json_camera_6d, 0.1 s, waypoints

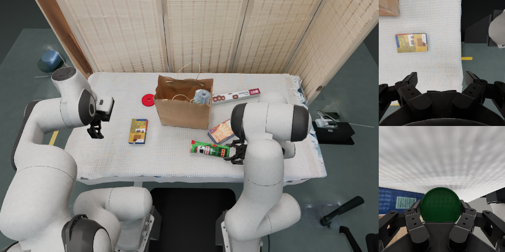R 200 141 1169, -88 9 47, -17 85 -49, 64. L -361 6 915, 1 49 87, -5 87 -48, 85. Camera 1114, 0 -50 -86
{"right": {"position": [0.200, 0.141, 1.169], "rotation": [0.442, 0.516, 0.734, -0.173, 0.852, -0.495], "gripper": 0.064}, "left": {"position": [-0.361, 0.006, 0.915], "rotation": [0.999, 0.043, -0.031, -0.052, 0.873, -0.484], "gripper": 0.085}}

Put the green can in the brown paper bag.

{"right": {"position": [0.190, 0.092, 1.105], "rotation": [0.518, 0.390, 0.761, -0.070, 0.906, -0.416], "gripper": 0.024}, "left": {"position": [-0.360, 0.005, 0.916], "rotation": [0.999, 0.043, -0.030, -0.052, 0.873, -0.484], "gripper": 0.085}}
